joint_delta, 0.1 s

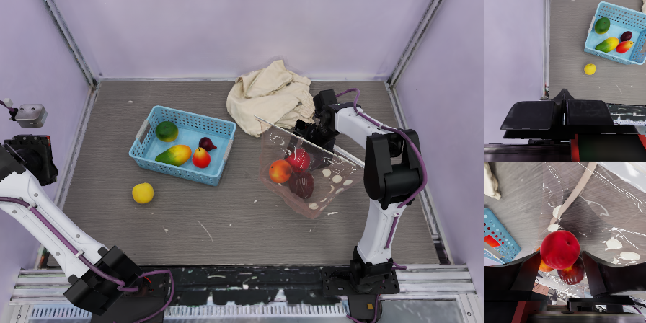R joints 10 112 79 -45 -15 31, 362 -178 52, 16 30 -94, -30 -89 -33, 88. L joints 49 64 86 -78 28 40, 190 434 301, 68 6 -73, 3 -100 -6, 0. Camera -181 16 943, 52 -1 -86, -1 -100 0

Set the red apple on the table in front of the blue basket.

R505508495520498512501
